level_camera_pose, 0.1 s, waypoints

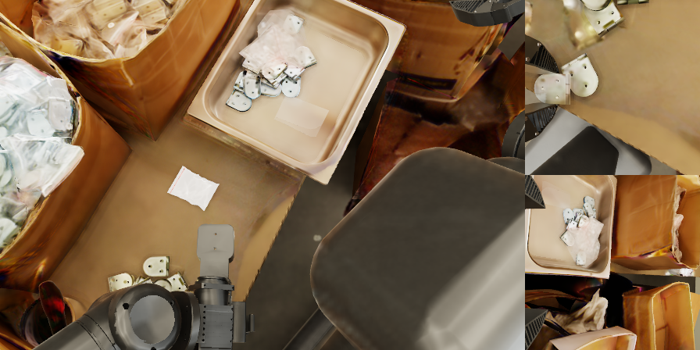R 270 675 505, -77 57 29, 35 0 94, 94. L -63 904 37, 0 100 0, 100 0 -2, 32. Camera 915, 0 95 30, 100 0 0
R567669376423557529535500594094 L484726259500600500600500498032

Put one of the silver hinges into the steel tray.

L484726259500600500600500500021
